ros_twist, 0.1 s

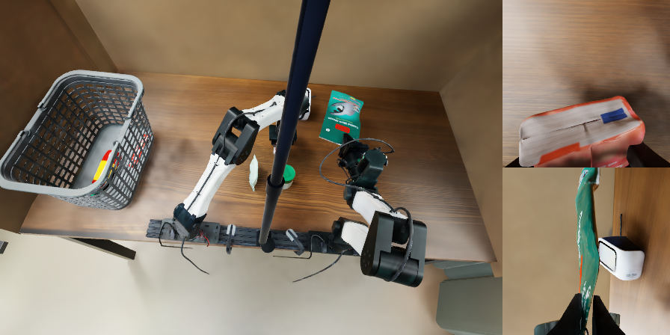R 331 -260 175, 98 10 -18, -18 4 -98, 9. L 366 -47 41, 0 -2 -100, 3 -100 2, 39. Camera -188 46 881, 47 2 -88, 8 -100 2

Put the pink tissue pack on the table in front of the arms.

right_twist: {linear: {x: 0.000, y: 0.000, z: 0.000}, angular: {x: 0.00, y: 0.00, z: 0.00}}
right_gripper: {position: 0.000}
left_twist: {linear: {x: 0.004, y: -0.007, z: -0.030}, angular: {x: 0.00, y: 0.00, z: 0.00}}
left_gripper: {position: 0.000}
